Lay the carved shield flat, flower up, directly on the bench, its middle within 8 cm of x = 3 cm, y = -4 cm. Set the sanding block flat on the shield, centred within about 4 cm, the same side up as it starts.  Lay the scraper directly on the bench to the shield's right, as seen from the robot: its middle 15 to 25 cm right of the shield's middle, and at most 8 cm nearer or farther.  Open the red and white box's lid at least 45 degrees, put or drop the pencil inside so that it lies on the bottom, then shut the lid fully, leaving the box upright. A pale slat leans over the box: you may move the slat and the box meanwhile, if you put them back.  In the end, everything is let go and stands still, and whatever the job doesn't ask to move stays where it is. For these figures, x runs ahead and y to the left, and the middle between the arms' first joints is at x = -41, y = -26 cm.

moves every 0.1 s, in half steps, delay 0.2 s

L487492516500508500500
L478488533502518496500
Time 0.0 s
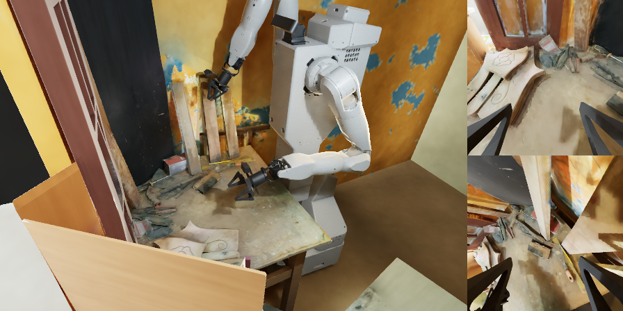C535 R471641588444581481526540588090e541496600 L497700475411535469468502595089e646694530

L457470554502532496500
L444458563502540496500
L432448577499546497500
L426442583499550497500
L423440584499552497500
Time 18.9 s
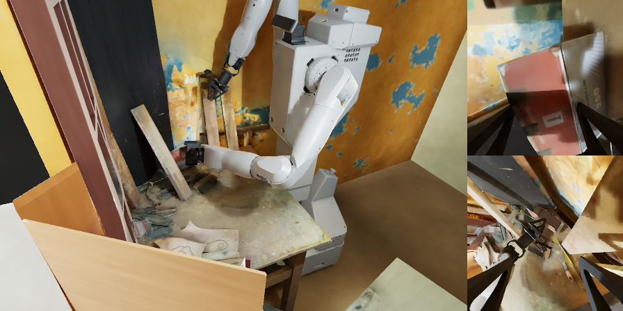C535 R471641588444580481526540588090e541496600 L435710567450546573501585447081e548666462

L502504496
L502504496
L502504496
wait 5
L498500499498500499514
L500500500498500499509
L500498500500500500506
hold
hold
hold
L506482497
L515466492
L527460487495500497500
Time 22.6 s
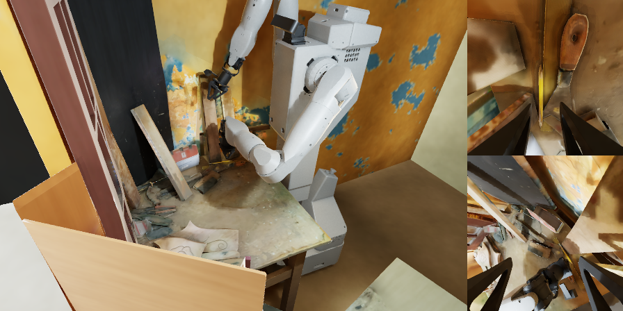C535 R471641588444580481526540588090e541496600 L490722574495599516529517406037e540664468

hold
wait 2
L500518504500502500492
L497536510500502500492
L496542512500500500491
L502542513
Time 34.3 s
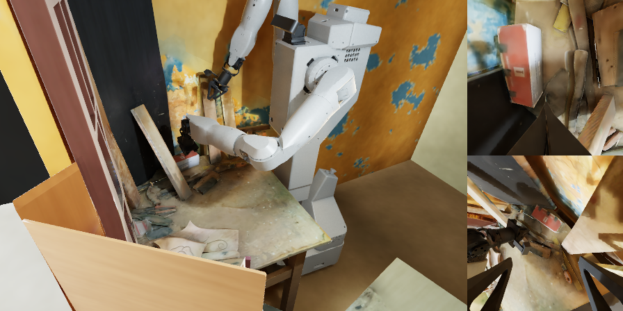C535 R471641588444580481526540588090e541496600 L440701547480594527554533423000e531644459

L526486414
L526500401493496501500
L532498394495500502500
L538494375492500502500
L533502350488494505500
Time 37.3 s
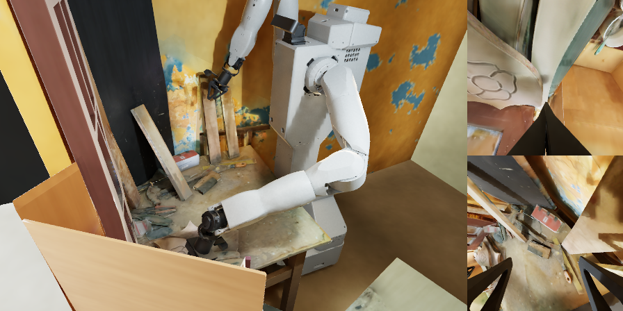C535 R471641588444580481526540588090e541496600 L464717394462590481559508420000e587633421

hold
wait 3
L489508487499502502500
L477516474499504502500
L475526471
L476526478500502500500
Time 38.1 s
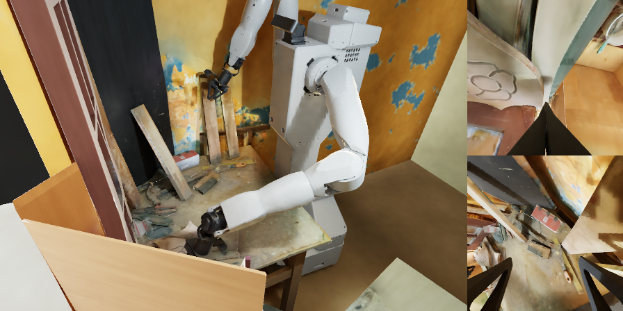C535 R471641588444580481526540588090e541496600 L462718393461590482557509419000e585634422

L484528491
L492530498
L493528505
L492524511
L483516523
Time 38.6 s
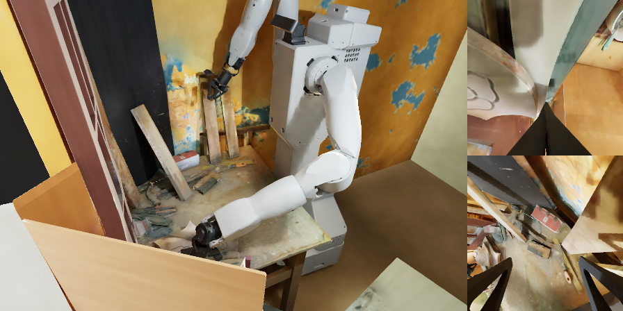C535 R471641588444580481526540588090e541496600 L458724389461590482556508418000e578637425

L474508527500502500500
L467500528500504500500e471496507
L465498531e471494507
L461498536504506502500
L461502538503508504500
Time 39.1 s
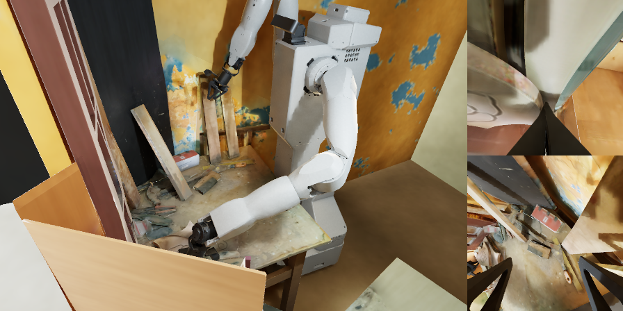C535 R471641588444580481526540588090e541496600 L456728392462591481555506417000e575639427

L464504537501512503500
L468504535502512501500
L469498538502514501500
L467494541504516502500
L474486531504514502500
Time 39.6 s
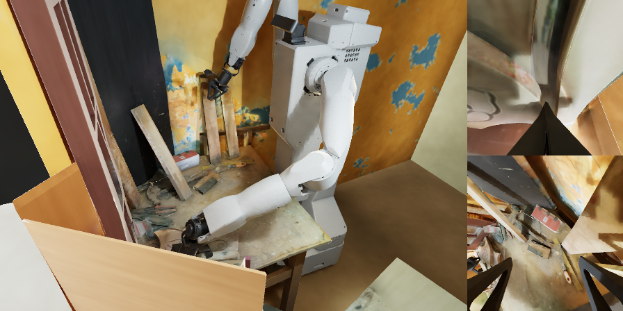C535 R471641588444580481526540588090e541496600 L448728398460590484549506413000e569639429

L481476519502510501500
L502458510
L518444509e532462470
L525450509e537462470
L520452497
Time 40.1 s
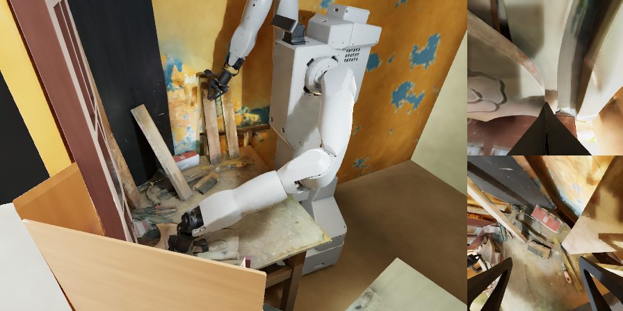C535 R471641588444580481526540588090e541496600 L444724406459591489540507409000e567637429

L509470496
L505492498
hold
hold
hold
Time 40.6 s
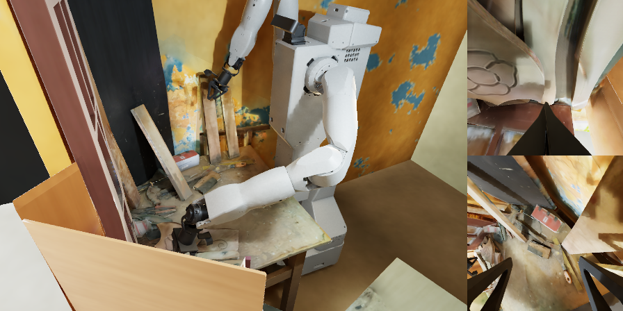C535 R471641588444580481526540588090e541496600 L448717406459590489540507409000e573632424

L498488512503492506500
L495476522507482513500
L489464546512470524514
L495466552513462530507
L497480578520456535513
L504498556514470521507
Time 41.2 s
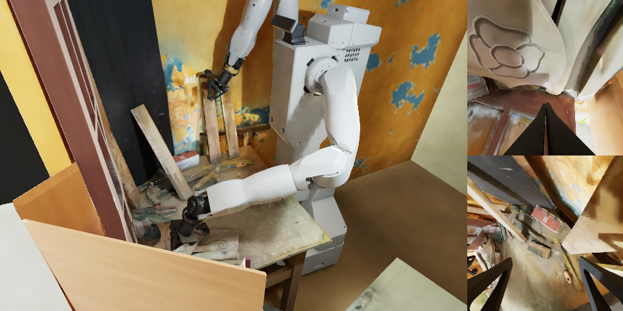C535 R471641588444580481526540588090e541496600 L444710412449585487553519417005e576633424

L502508569514470521506
L497502544509474516500
L491498572515468524515
L489498558510474519515
L488498578515468526509
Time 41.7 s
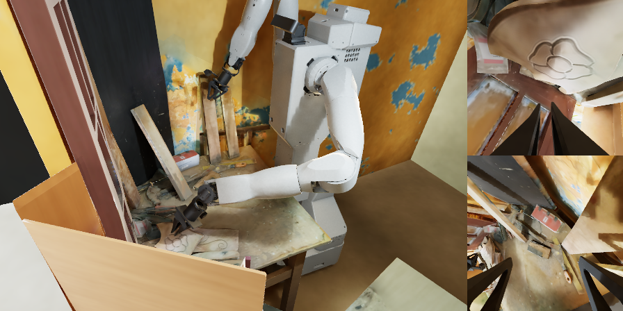C535 R471641588444580481526540588090e541496600 L443707426436573477568541440017e582638424

L493502560512474520500
L492510578515468524514
L494506558510474519514
L489502585517464527508e480568546
L487504584522450539509e477594569
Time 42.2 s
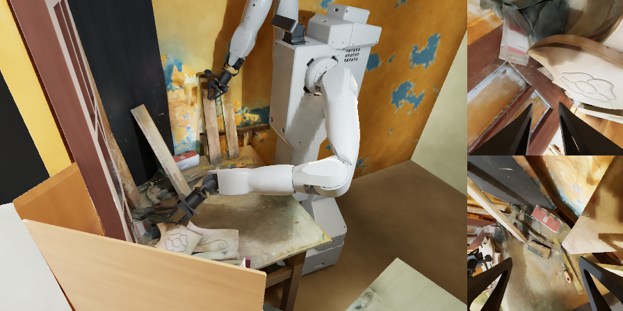C535 R471641588444580481526540588090e541496600 L439705440429561465570562464037e580647430

L488518591526440548508e472620599
L496544580527438546505e497670655
L504558556529434547500e521722754
L508558527530424555500e522734832
L517566511535408562500e511722907
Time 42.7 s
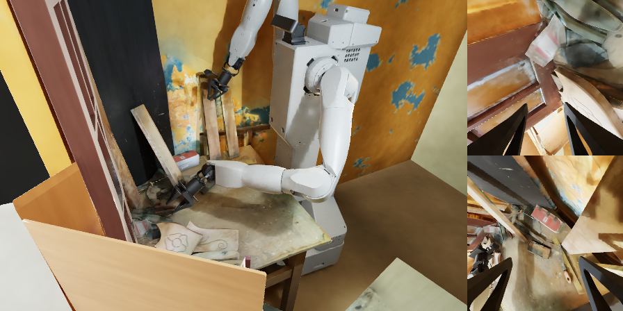C535 R471641588444580481526540588090e541496600 L435703456428546448555584497048e575666445

L527582505538402564500e494696944
L538602500543396564500e478666974
L547626480541400554500e472636955
L557652460539404546500e467608929
L569660455536412535500e475588890
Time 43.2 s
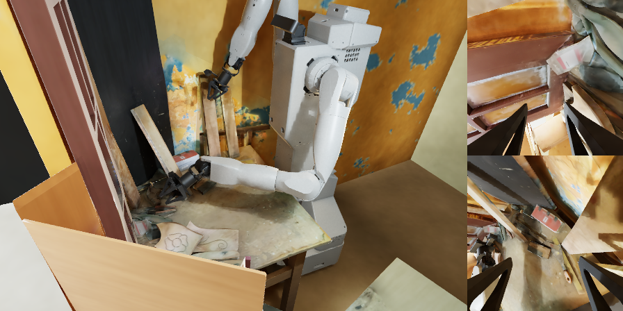C535 R471641588444580481526540588090e541496600 L426698461427534441534593511048e572684469

L578664460533420527500e481570848
L583666467531430519500e489554809
L585664477528440511500e492542768
L581654484524448506500e497530725
L574638494520458501500e499520683
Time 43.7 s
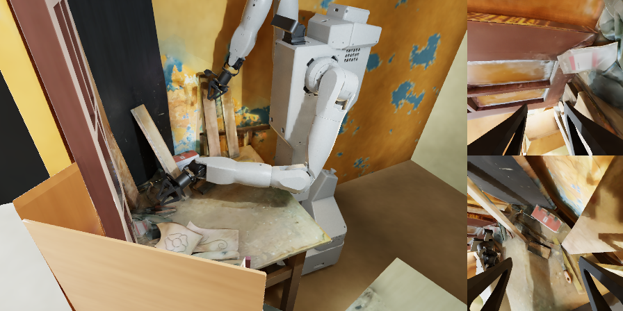C535 R471641588444580481526540588090e541496600 L424698457434528430515596524048e568693494

L562616504516470500500e501512641
L545590513513480498500e503506599
L525558518508490498500e504502556
L506520514
hold
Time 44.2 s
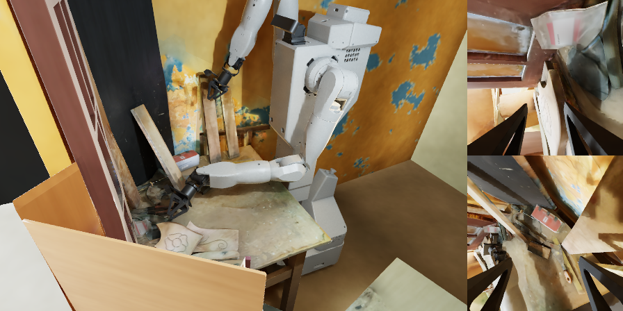C535 R471641588444580481526540588090e541496600 L434716454449534421507593535048e568697518

L500490491
L499494493
L500498496
L500498496
hold
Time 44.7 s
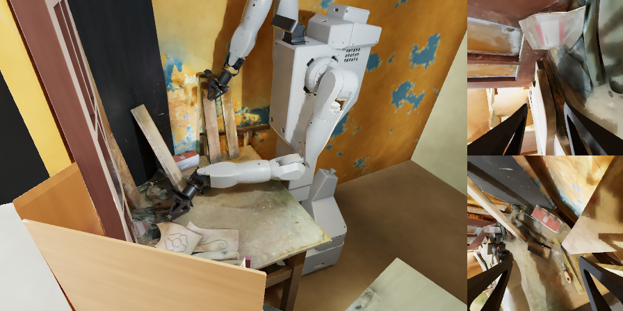C535 R471641588444580481526540588090e541496600 L434718456449535421507593536048e568697521

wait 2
L493504483
L486512467500500504500
L482512461
L484516471
L479514480502502501500e474490506
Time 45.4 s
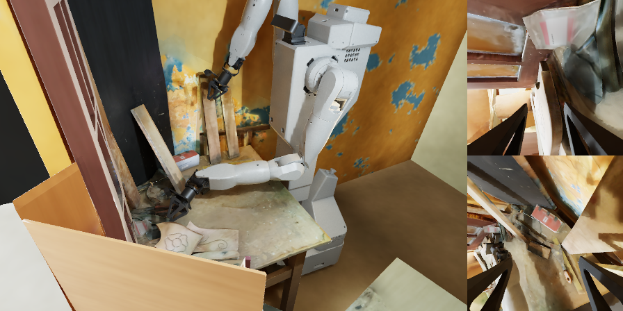C535 R471641588444580481526540588090e541496600 L433718451449532420505594535048e566696520

L477512479e472488505
L481510481502500501495
L479508489502502501495
L488506493
L494502499
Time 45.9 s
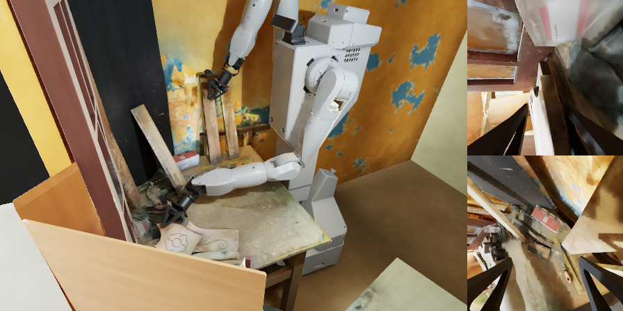C535 R471641588444580481526540588090e541496600 L429721444449532420505594535047e561694518

L498490504500500500489
L498478504500500500489
L498470504500502500484
L499462502497502501490
L501466498497500501483
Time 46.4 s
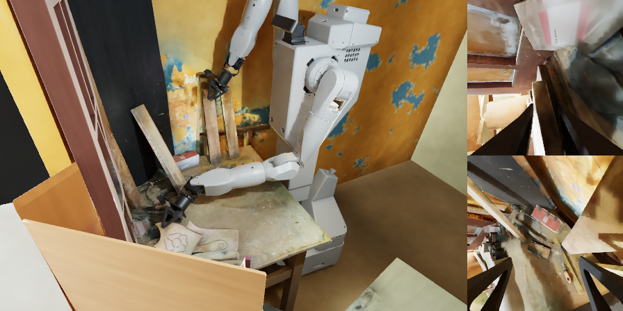C535 R471641588444580481526540588090e541496600 L427720443448534422505593537030e559693518

L500470500499500502488
L501472503500500500483
L501470503500500500483
L499478502497500501483e498500512
L500488500e497498514
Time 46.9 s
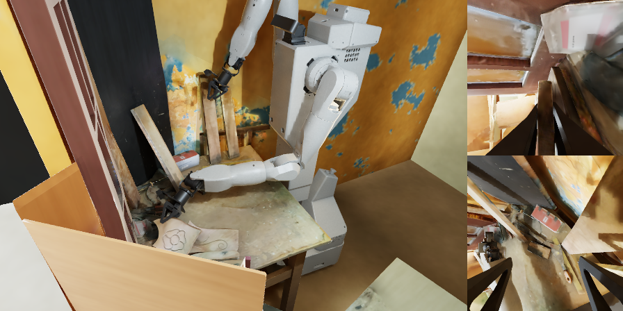C535 R471641588444580481526540588090e541496600 L427713444448534422505593537018e560693516

L501494503
L495496509
L495494509
L494492506
L495494504
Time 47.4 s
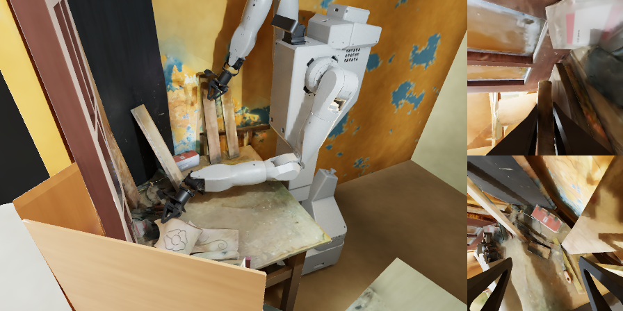C535 R471641588444580481526540588090e541496600 L429712442449534421505593536018e560693517

L499494502
L500496500
hold
hold
hold
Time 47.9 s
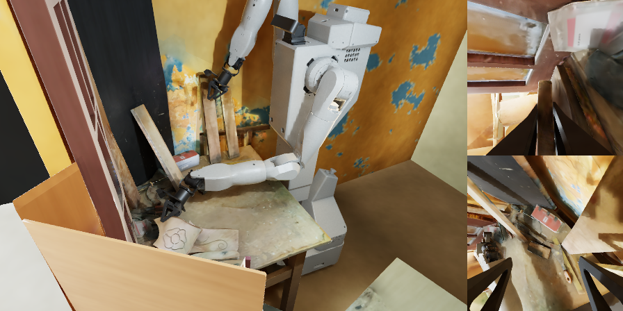C535 R471641588444580481526540588090e541496600 L428711443448533421504593536018e561694517

L510492515494506499490
L522482530487514500490
L548476555481526501490
L576492561482530499490
L604504569489534499490e656540502
L617512578498538499490e672532501
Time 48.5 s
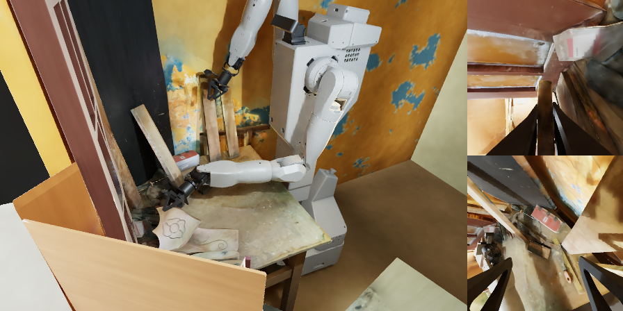C535 R471641588444580481526540588090e541496600 L431704453437524426506596526018e571697517

L626512590504544500490e684522496
L629510594506546501490e686512486
L604510576506536501490e651504485
L610514579507536499490e653494482
L583512556505526498490e613492484
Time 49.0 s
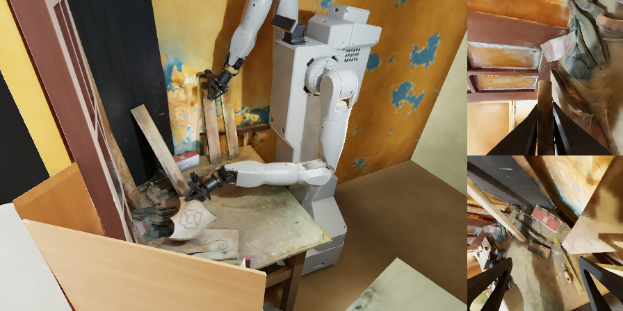C535 R471641588444580481526540588090e541496600 L451706468420522444511597522018e601703516

L585512557505528498490e612486481
L559506538503520499490
L568506546503522499490
L548508533504516500490
L564502546504522500490
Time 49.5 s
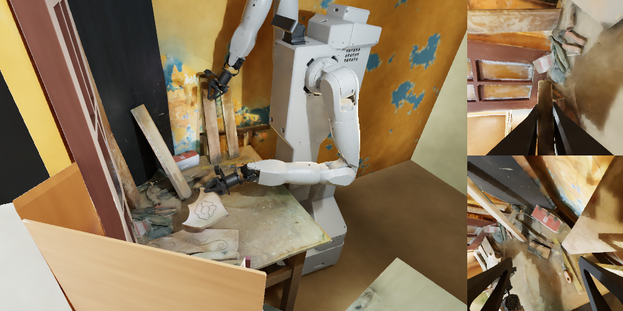C535 R471641588444580481526540588090e541496600 L469707483409524465517596523018e626700513

L550510534504518497490
L568508546504524500490
L587518558506528501490
L594528562506528501490
L594556553503520495490
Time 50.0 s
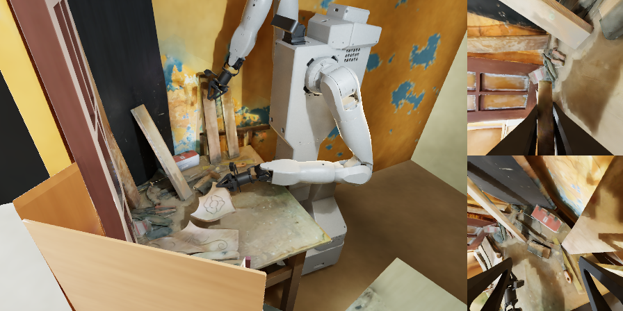C535 R471641588444580481526540588090e541496600 L482707495404523484519595523018e643695510

L577562539503514495490
L563554531504510497490e550468484
L541550520504506497490
L526546507
L511540501
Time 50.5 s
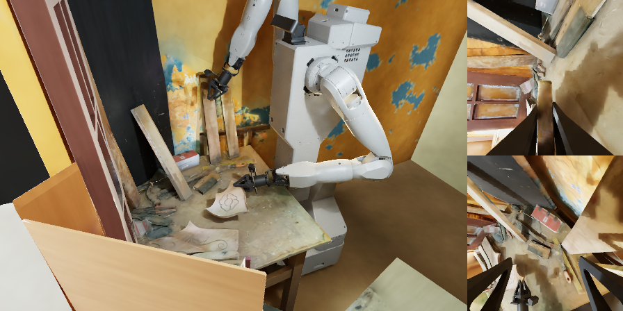C535 R471641588444580481526540588090e541496600 L501718506403524499523595522018e660686506

L504534497
L501520498500502500514
L499506497500500500509
L497500496500500500508
hold
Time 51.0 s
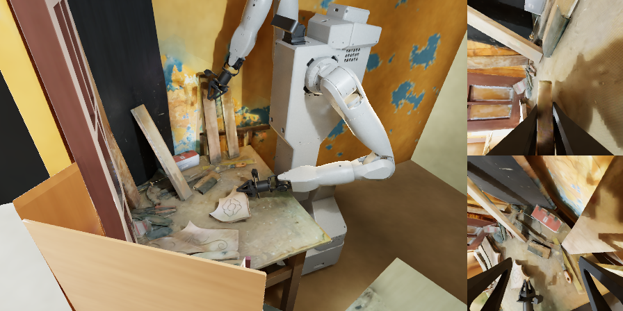C535 R471641588444580481526540588090e541496600 L504726507403525500524595522018e662685506

L500502496
L501504498
L502510501497502489500
L502516501492504482500
L500514504486506479510
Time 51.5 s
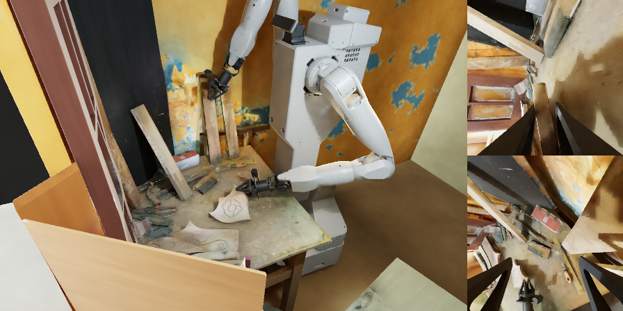C535 R471641588444580481526540588090e541496600 L503726507403525501525595521026e661685505

L501514503483508477510
L501514503484508475512
L500512500484508475507
L499512502483506477510
L499512502483506477507
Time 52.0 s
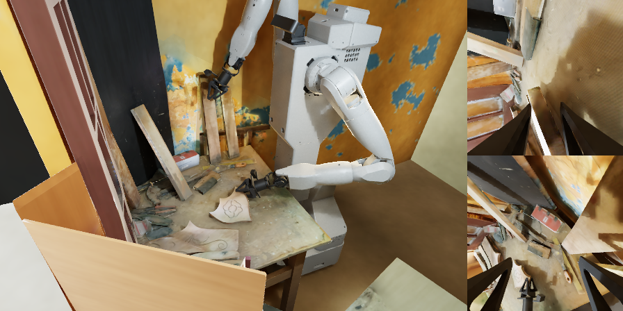C535 R471641588444580481526540588090e541496600 L504731509410543503543590509038e660685500

L514508508489506483506
L527500510491504491500
L536498513496502495500
L542506511
L529508509
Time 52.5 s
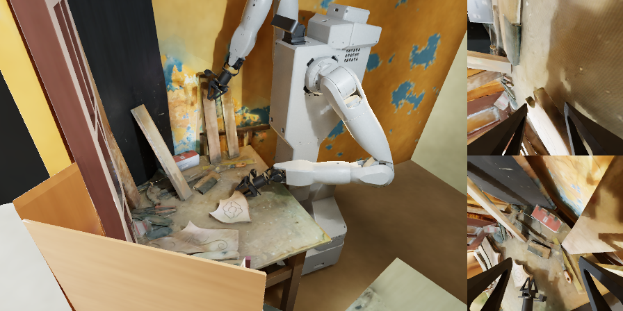C535 R471641588444580481526540588090e541496600 L506732511418557501557582496049e658686495

L514508503
L505504498
L502502496
L503502499
hold
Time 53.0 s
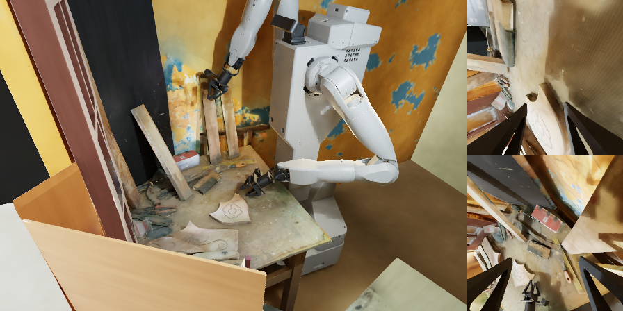C535 R471641588444580481526540588090e541496600 L511734513419559501559581496049e661683496

hold
L507484499
L513468500
L515444510494504494506
L518434517488508484506
L495438527481514481515
L481460524482512486512
L468468521482512486507
